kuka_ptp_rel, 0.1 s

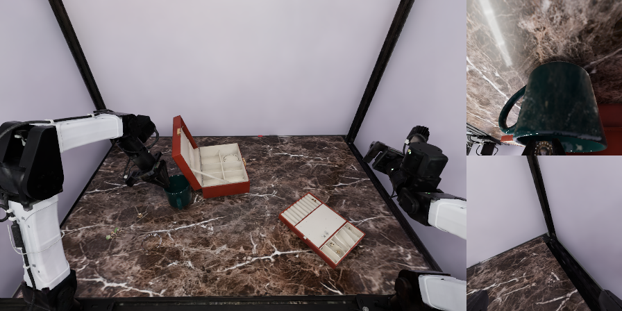R joints 0 59 26 23 15 18, 354 -463 223, 93 -31 -18, -35 -90 -25, 96. L joints -15 112 90 -65 27 -106, 346 227 101, -9 -45 -89, 100 -2 -9, 15. Camera -166 5 652, 76 0 -65, -1 -100 0

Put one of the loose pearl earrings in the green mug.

L: PTP_REL {A1 -0.47, A2 0.39, A3 -0.63, A4 0.97, A5 -0.26, A6 -0.44}
L: GRIP(10.1)
